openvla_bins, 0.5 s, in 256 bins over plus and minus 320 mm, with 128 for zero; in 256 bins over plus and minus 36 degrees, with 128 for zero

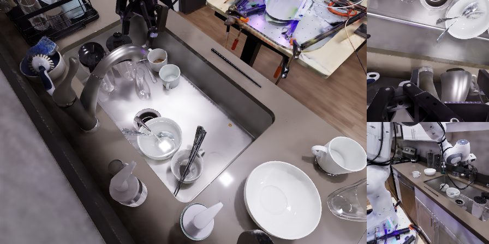R -127 -224 539, -28 79 54, 83 48 -27, 80. Camera 536, 0 -46 -89

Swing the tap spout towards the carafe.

122 144 129 125 132 141 231
